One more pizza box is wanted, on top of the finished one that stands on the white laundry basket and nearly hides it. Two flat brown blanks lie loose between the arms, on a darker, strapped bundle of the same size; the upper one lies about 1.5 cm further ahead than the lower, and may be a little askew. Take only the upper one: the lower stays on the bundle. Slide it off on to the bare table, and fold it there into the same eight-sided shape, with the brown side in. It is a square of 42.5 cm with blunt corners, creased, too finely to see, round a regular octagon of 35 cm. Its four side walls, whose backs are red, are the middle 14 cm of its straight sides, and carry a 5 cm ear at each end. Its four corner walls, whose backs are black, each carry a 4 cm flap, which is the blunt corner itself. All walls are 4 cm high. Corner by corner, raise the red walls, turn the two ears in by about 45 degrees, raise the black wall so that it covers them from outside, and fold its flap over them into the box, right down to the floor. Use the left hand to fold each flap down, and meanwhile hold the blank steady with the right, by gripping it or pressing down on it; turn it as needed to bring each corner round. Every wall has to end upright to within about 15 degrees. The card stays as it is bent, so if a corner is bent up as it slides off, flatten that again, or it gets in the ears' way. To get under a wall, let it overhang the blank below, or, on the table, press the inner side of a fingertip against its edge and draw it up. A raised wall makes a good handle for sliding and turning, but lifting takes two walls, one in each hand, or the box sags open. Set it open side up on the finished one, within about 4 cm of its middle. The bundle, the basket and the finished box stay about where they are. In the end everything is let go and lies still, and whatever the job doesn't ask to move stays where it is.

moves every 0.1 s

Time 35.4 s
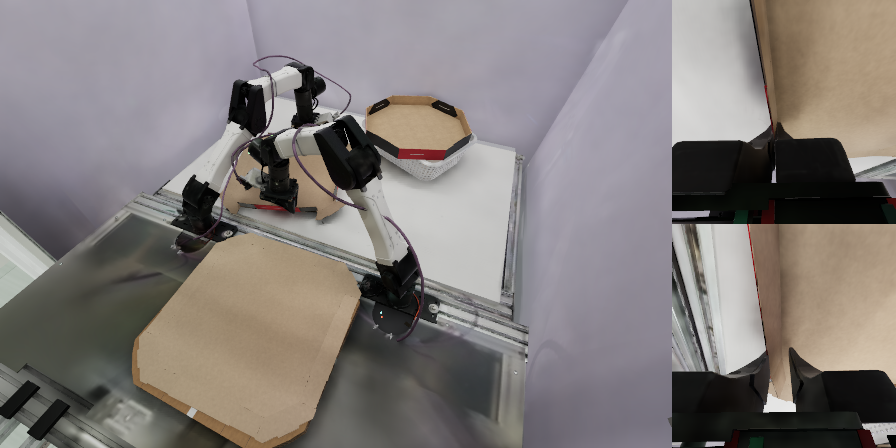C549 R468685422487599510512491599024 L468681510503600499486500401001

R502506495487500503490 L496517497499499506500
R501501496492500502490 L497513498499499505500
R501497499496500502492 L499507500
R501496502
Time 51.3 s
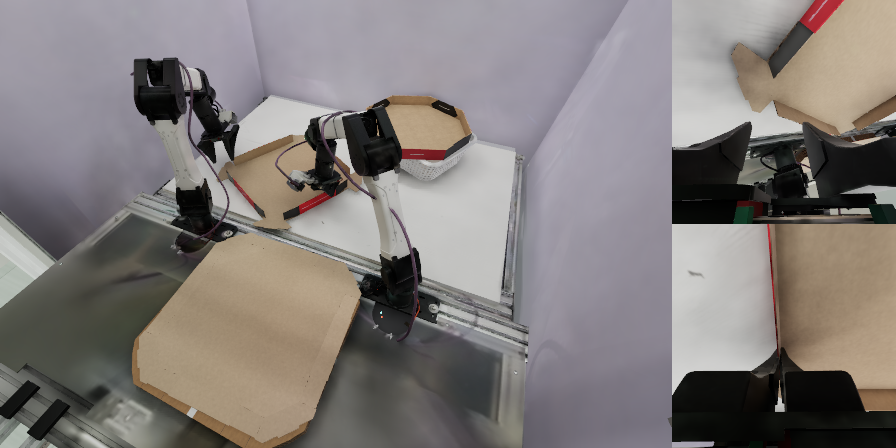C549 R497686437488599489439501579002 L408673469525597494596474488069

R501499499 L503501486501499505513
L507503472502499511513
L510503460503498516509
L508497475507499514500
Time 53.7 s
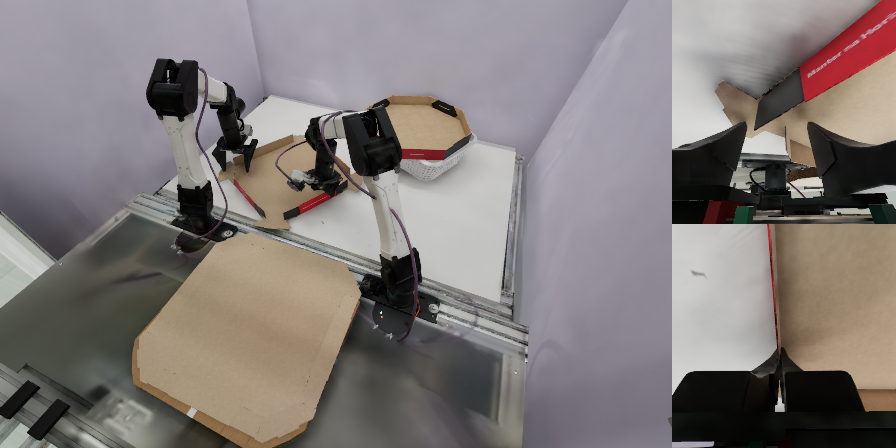C549 R498686437488599488439502579002 L415686472501600495600498491082

L506497543503503503500
L514496540503502503500
L525497523503501503500
L536499505502501503500
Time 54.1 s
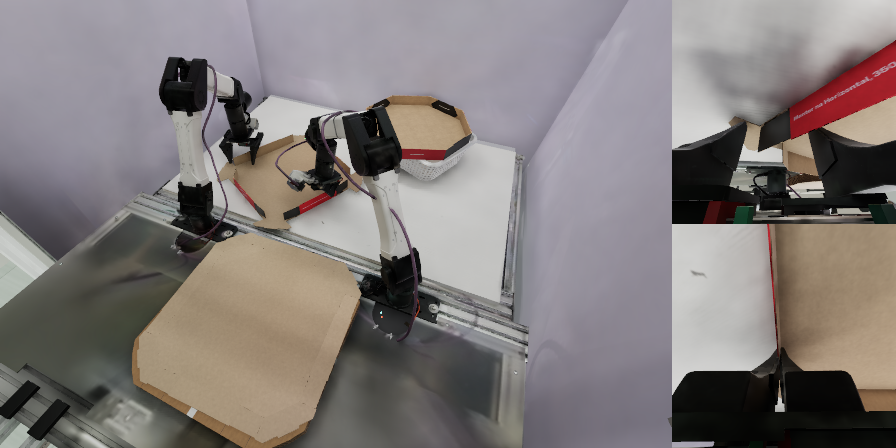C549 R498686437488599488439502579002 L419687484501600496599498488082

L530498496502500503500
L526497490502499502500
L519497486502497502500
L515497485502497502500
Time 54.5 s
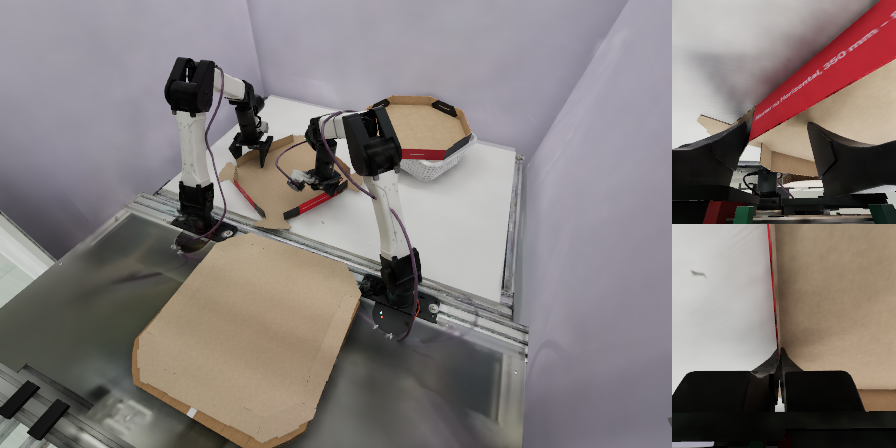C549 R498686437488599488439502579002 L427688480500600494599499487082

L514494487504498502500
L505481492505498500500
L496469496505497498500
L490459499505497496500
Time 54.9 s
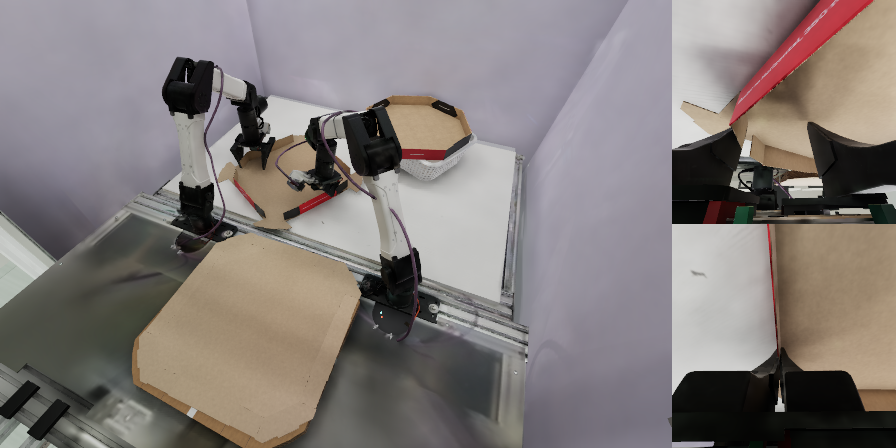C549 R498686437488599488439502579002 L429686476500600495599500487082

L486453497504498495500
L475463494503499492494
L469473491502501490494
L467482488502502488500
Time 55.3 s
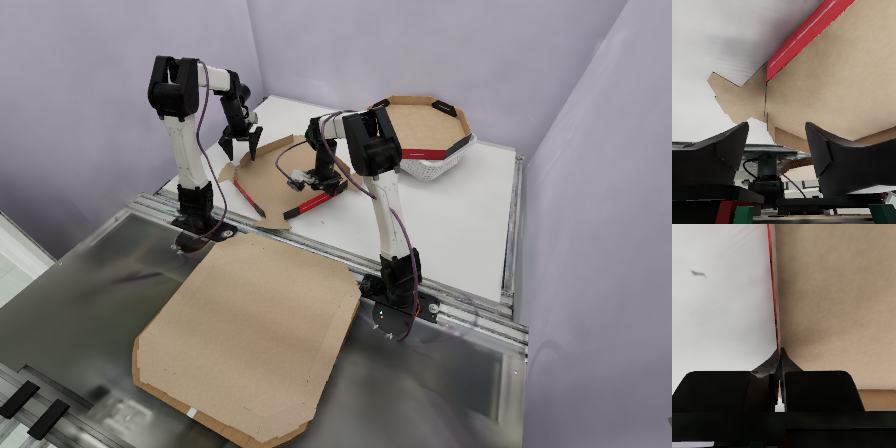C549 R498686437488599488439502579002 L420676474508600496599492492077

L476490487501503491500
L482493488501504491494
L486493492502505492494
L487493493502504492495
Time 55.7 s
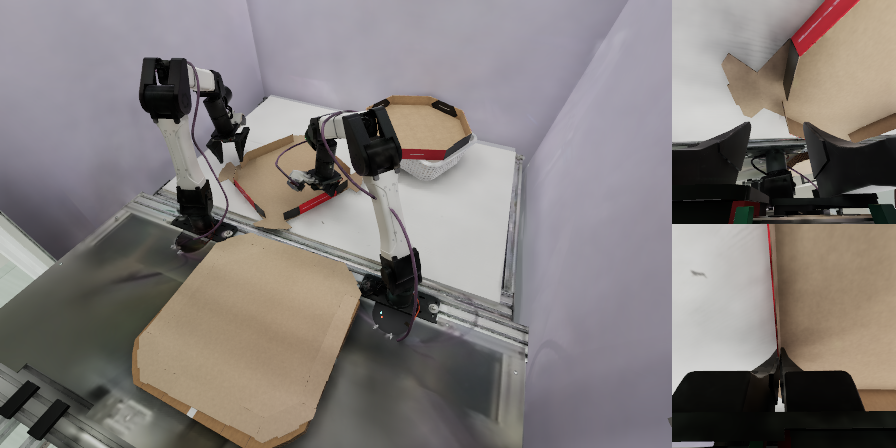C549 R498686437488599488439502579002 L413675470516599494598483492071

L486492494503503493500
L489493494503503495500
L493493495503503495500
L494493496503503496500
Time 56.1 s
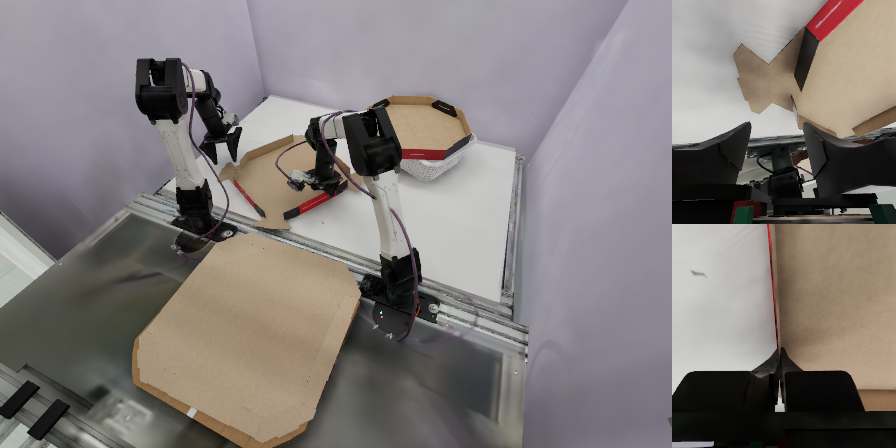C549 R498686437488599488439502579002 L409675469521598494597479491071

L494493496503502496500
L493493496502502496500
L494493496502501497500
L497494497502501497500
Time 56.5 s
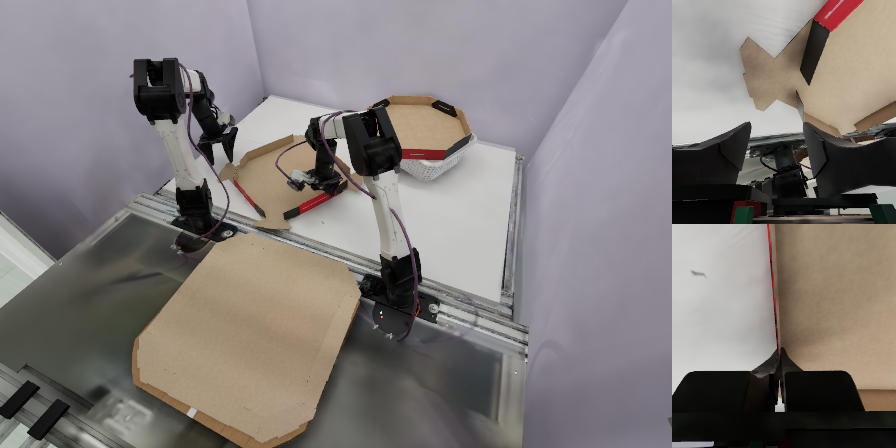C549 R498686437488599488439502579002 L406674468524597493597476491071

L500494499503502498500
L502494499503502499500
L502494499503501499500
L502494499
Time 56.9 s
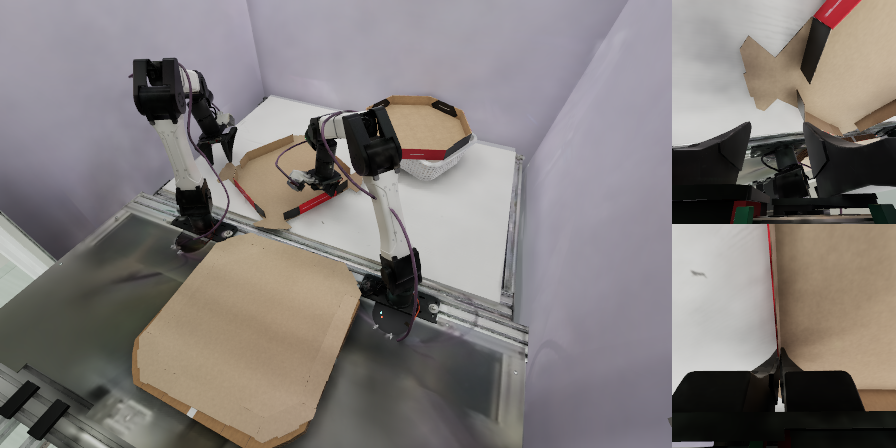C549 R498686437488599488439502579002 L406674468525597493596475490071

L502494499
L502495500
L501497501
hold
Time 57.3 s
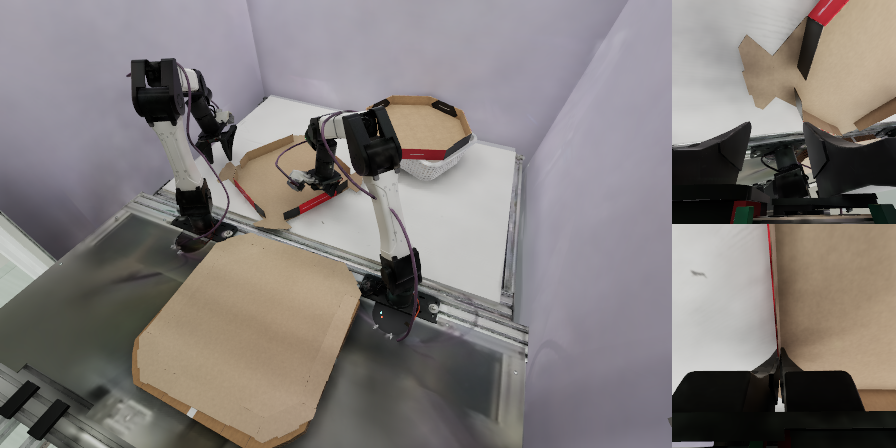C549 R498686437488599488439502579002 L406673468525597496596475489071

hold
hold
L512504492500500508506
L523506484501500516506
L529517483502500522505
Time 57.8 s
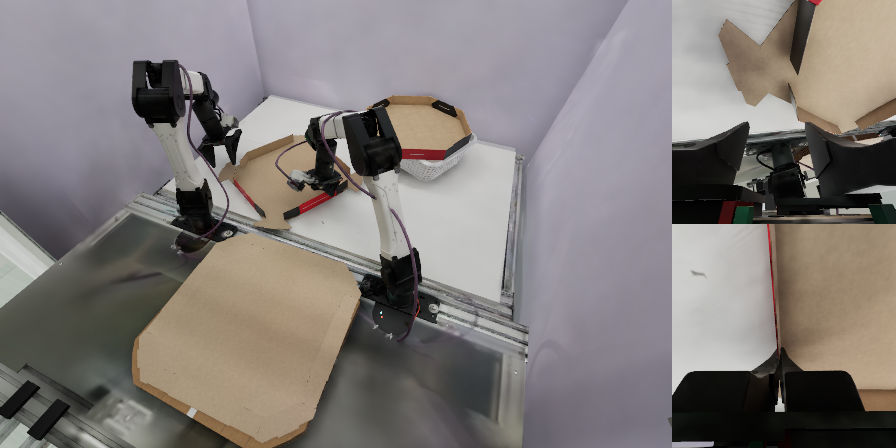C549 R498686437488599488439502579002 L411674462520598492597479486076

L528524492506498525500
L514525504507494521500
L509532510507492515500
L508535514507492510500
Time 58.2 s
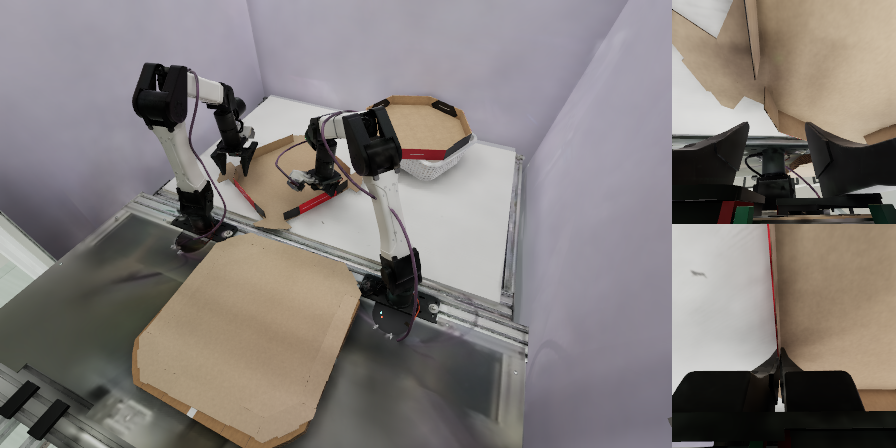C549 R498686437488599488439502579002 L419681458504600493599495484076

L514528509506494507500
L521517505505496505500
L523506507506496504500
L522502508505496503500
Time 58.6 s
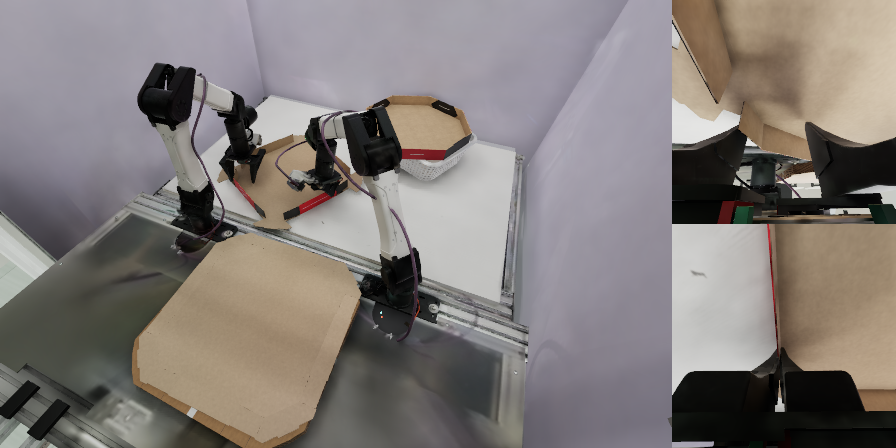C549 R498686437488599488439502579002 L425685457502600494599498485076

L517502510505496503500
L513502513504496503500
L498501525505496503500
L485500537505497503500
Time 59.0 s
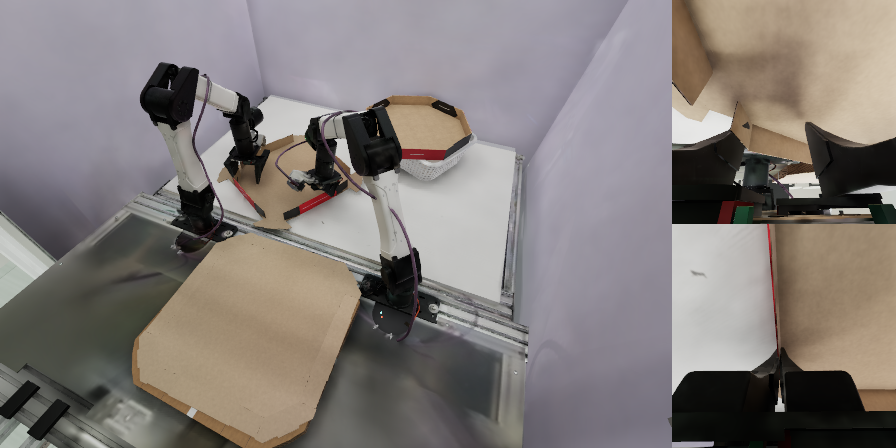C549 R498686437488599488439502579002 L428686456501600494599498486076

L477498542505497503500
L480499550505499503500
L489500552504501504500
L496501552503502504500
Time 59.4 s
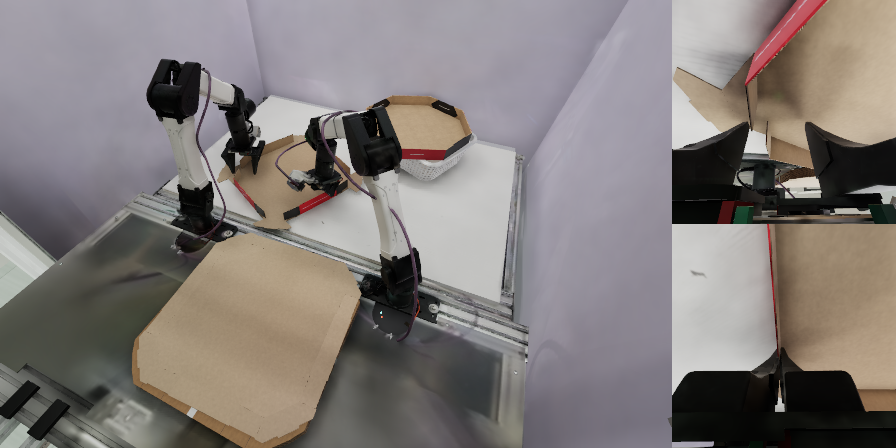C549 R498686437488599488439502579002 L423685470502600497599497490076

L505502539502502504500
L511503524501501504500
L515502511501500504500
L518501506501500504500
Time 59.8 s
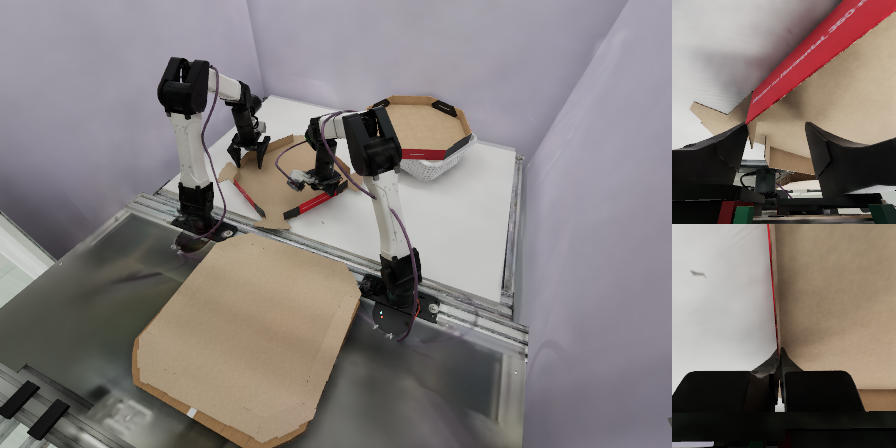C549 R498686437488599488439502579002 L427686476502600497599497487076

L517500503501499504500
L512500504502498504500
L500489503502497502500
L490478503501497501500
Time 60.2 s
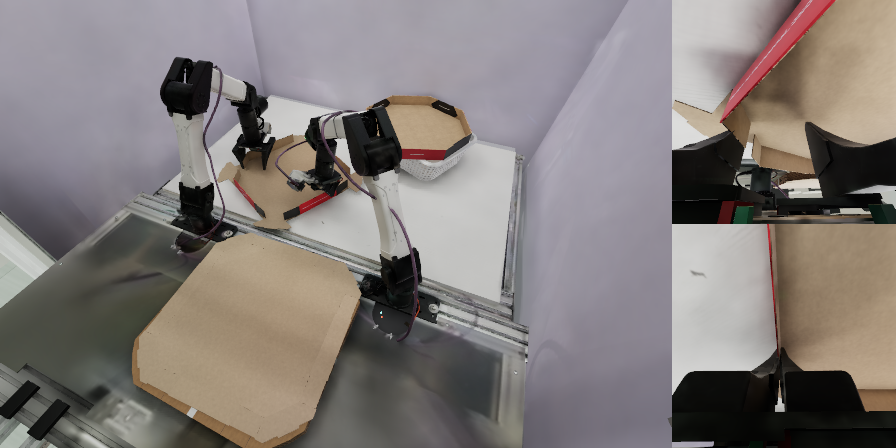C549 R498686437488599488439502579002 L430686475502600496599498486076

L484466502501498499500
L481456502503498497500
L472463499503499493500
L467474493502500491500
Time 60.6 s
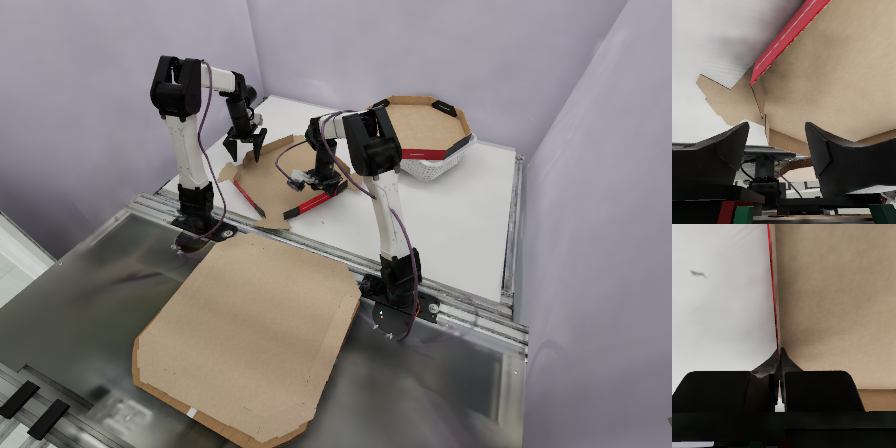C549 R498686437488599488439502579002 L424676474506600497599493490076

L465487489500501490500
L474496489499502492500
L481499490499503493494
L485498493500504493494
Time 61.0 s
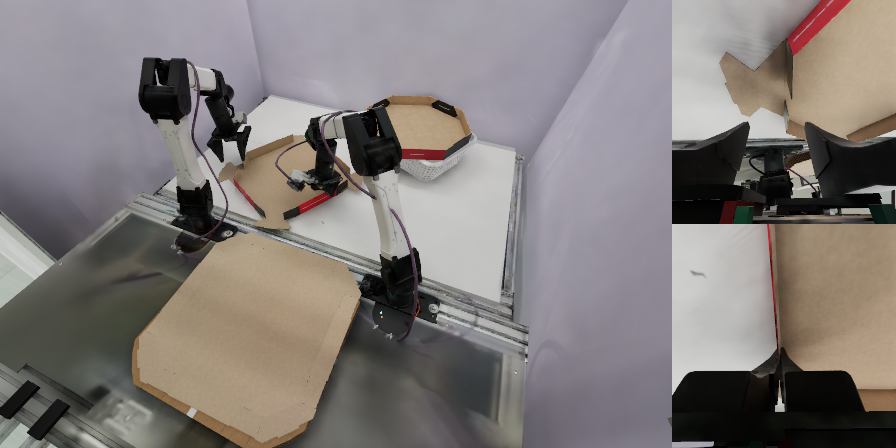C549 R498686437488599488439502579002 L415674471515599495598485491073

L485497494500503493495
L484497495501502494500
L487497495501502496500
L490498495501502496500
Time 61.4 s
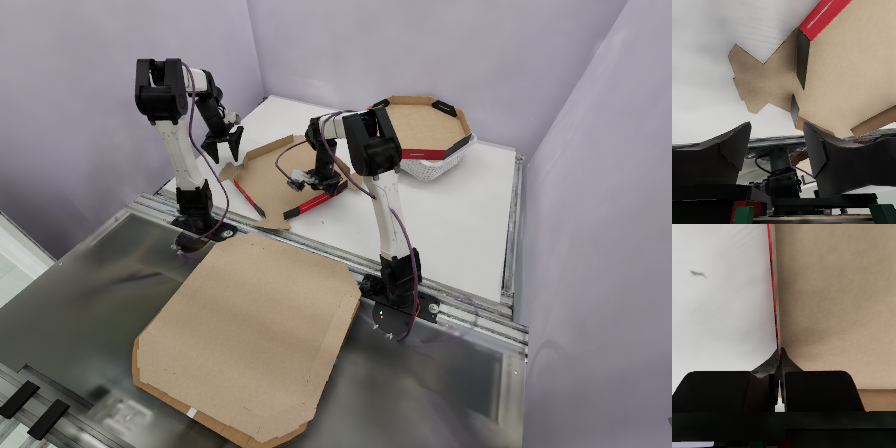C549 R498686437488599488439502579002 L410674469521598495597479490071

L492497496501502497500
L491497497501501497500
L491498497500501497500
L493498497
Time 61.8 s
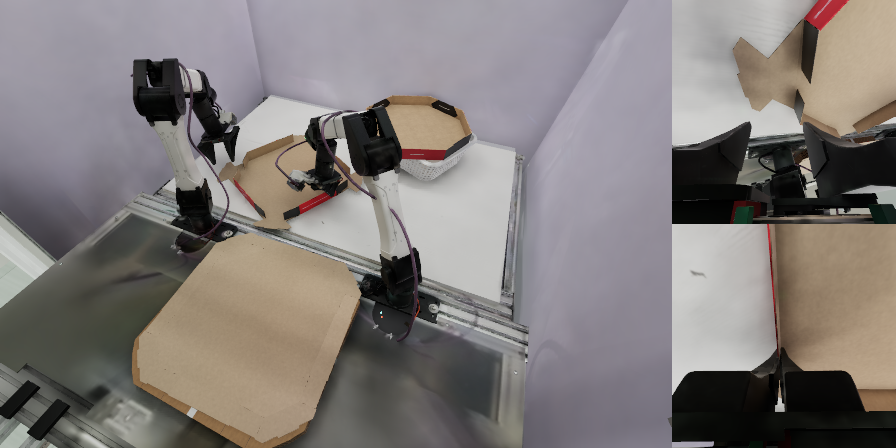C549 R498686437488599488439502579002 L408674468524597495596476490071

L495498498
L498499499
hold
hold
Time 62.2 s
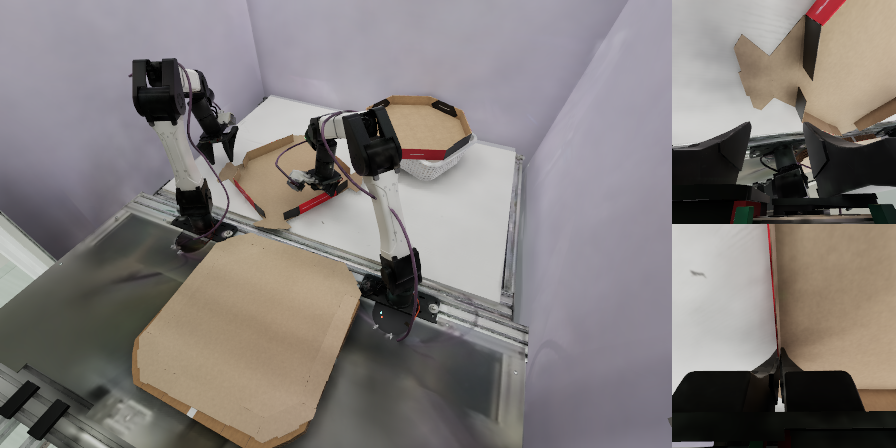C549 R498686437488599488439502579002 L407673467525597495596475489071

hold
R499493500498500503500 L497502509500500500512
R499486500496500506500 L495505518500500500512
R499478500493500509500 L496518520501500500509
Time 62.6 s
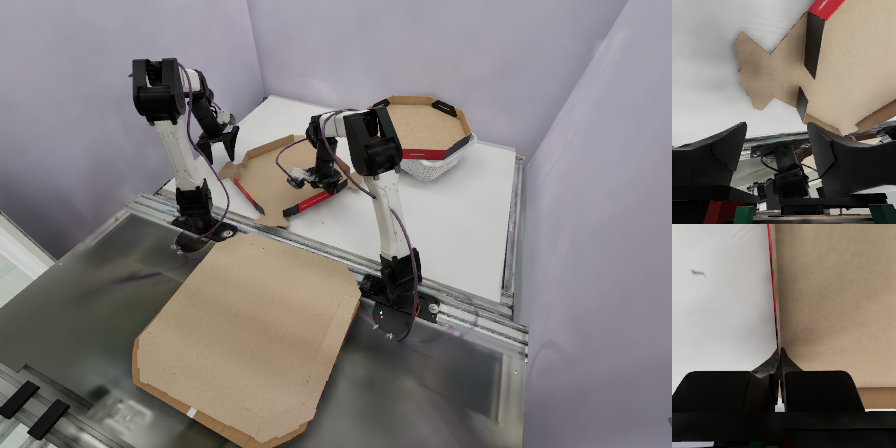C549 R497684438485598488440500580002 L407674468525597494596475489082

R500475497491499511500 L497531520
R500484493491498508500 L500537515
R500495488492498504500 L501539512
R499503486493497502500 L508529509502500500494
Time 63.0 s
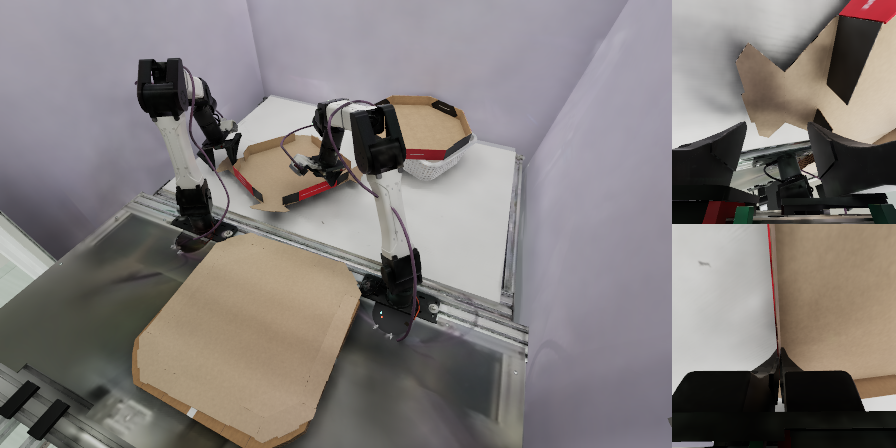C549 R498678440478597486441498580002 L406682470525596492596474490082

R498504487494498501500 L515518508503500500494
R498504488494498501500 L517507507503499500483
R498504488494498501500 L518501505503499501487
R498509489496498499500 L512495505503498503479
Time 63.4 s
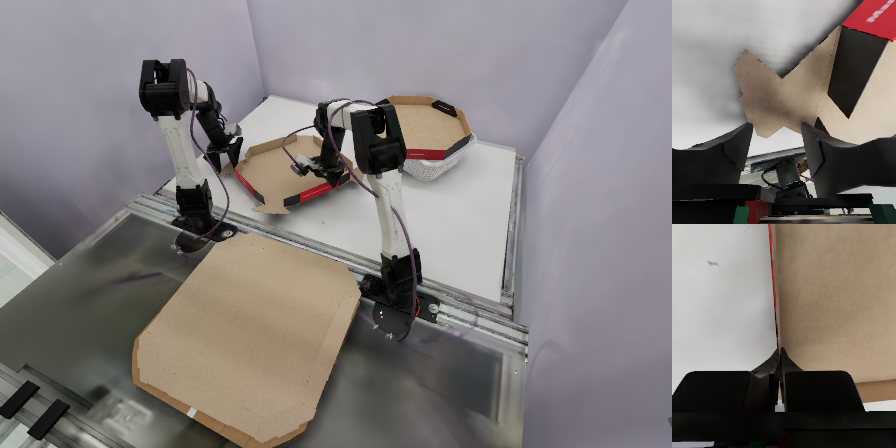C549 R499677439479596483441501581002 L409685469525597492596474489064

R495514494500498498500 L507489505504498506487
R494519498503498497500 L504485505504498510481
R492522501505497495500 L504483504504499513489
R492521504508497494500 L504486504504499516483
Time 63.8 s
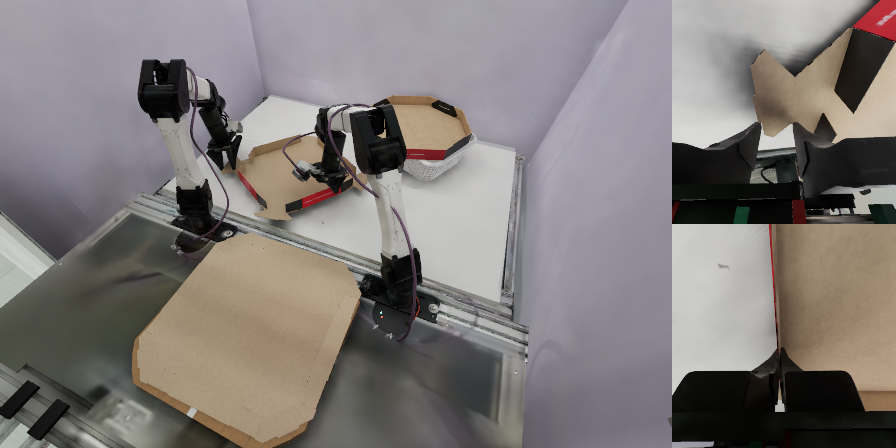C549 R501681436482596480442506582002 L409682470516599495598484487043

R490520507510496493500 L504489504503498517489
R490516508509496495500 L503500507503497515485
R489509509508496498500 L503510510503497512491
R489506509507497500500 L502518512503497507492
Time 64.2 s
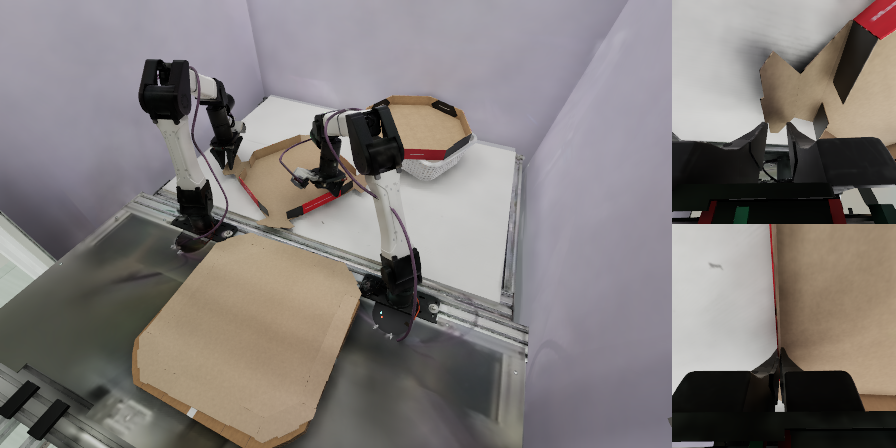C549 R501685435488598483442507581002 L409681469502600496599498486027

R489505508506497501500 L504525513503497504500
R490505507506497501500 L505531511502498502495
R490504506505497501500 L506532511502498501500
R489504506505497501500 L509524509503498499486
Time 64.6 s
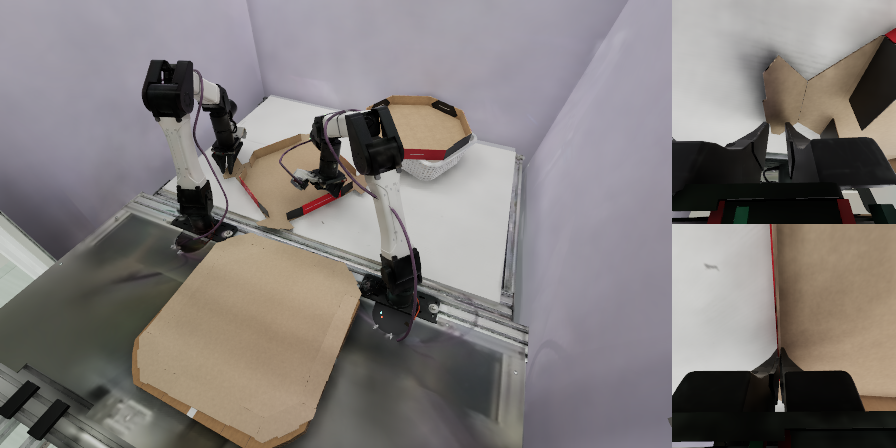C549 R501686435489598484442507582002 L407687470498600496599502487024

R490501507505496501500 L512516508503498498488
R490501508505497502500 L513508506503498498489
R491500508505497502500 L513500503503498498489
R491500508504497503500 L512491502502498498514
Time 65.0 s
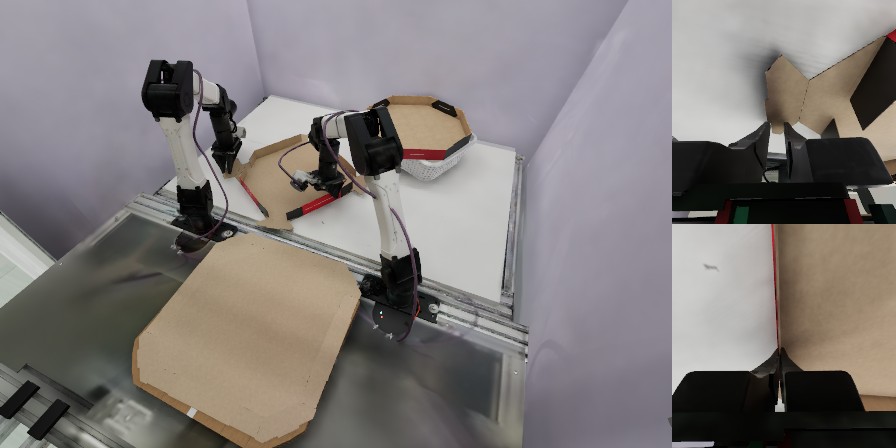C549 R501686435490598485442507581002 L407686470497600496599503487021

R491500508504497503500 L512484500502499498506
R492499507503498503500 L513480499501499497505
R497499503 L513478500502499497494
R498499502 L513479502501499494514
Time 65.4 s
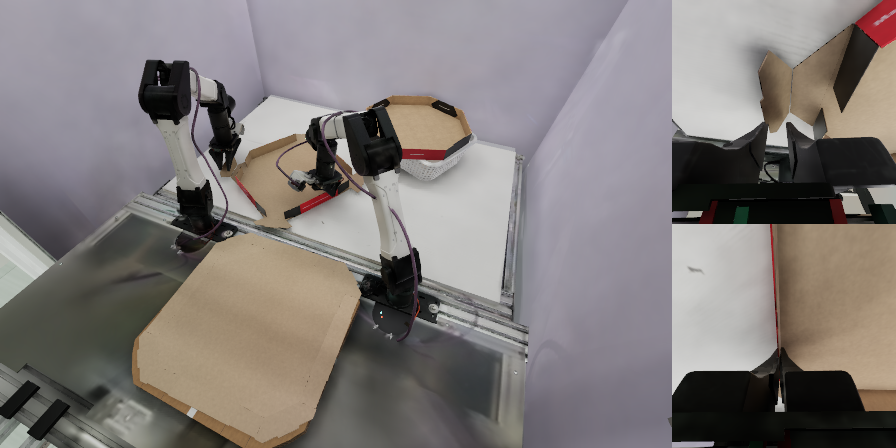C549 R499686437489599489440502580002 L406682469496600497599504488027

L512483503500499493515
R508499494496502499500 L508485506501499493512
R515500491494505497500 L504485508502499495500
R517500489493505496500 L501485509502499495500
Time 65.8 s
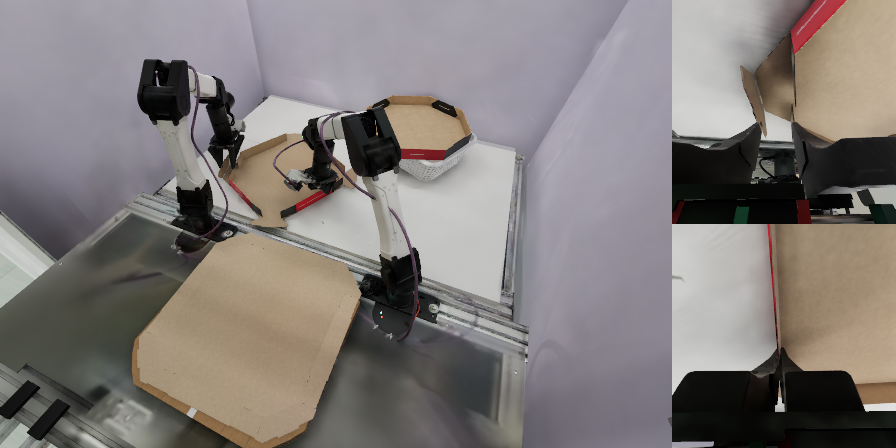C549 R494686440484599493436495577002 L410679468503600495599497488042

R516500489494505496500 L499485509502499496500
R514500489494504496500 L500487510502500494514
R514500489494504496500 L502490510502500491514
R512499491495504496500 L502492510502500493510
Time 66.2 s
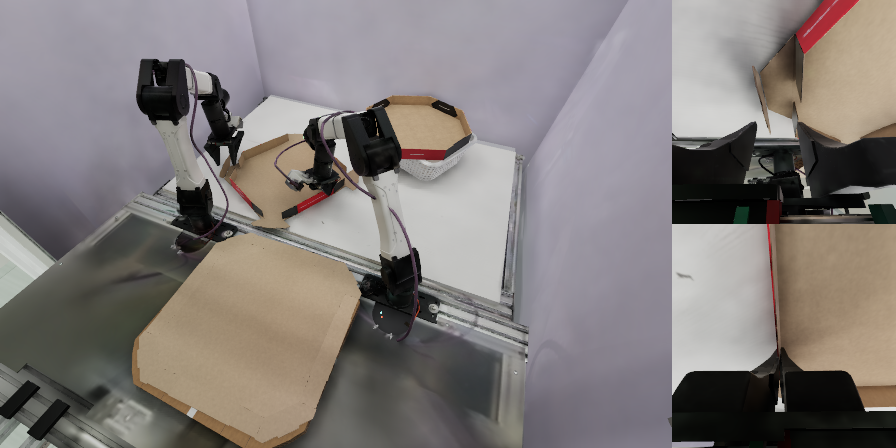C549 R496686439486598490437498578002 L409677469510599495599489489056

R509499493497503497500 L502494509502500495500
R505499497498502498500 L502495509
R502499500 L502496508
L501497509
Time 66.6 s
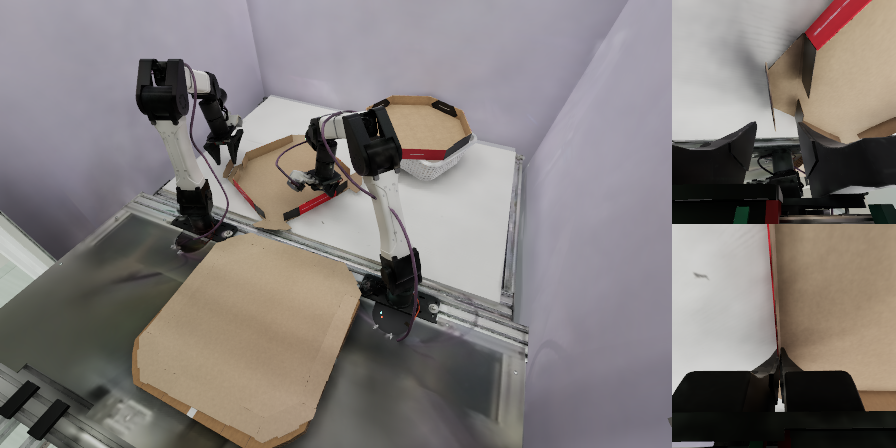C549 R498686436487598487439502579002 L410676469514599495598486489056

R500499503 L500497509
R500499504 L500498508
R499500504 L500500504
R499500504 L499502501
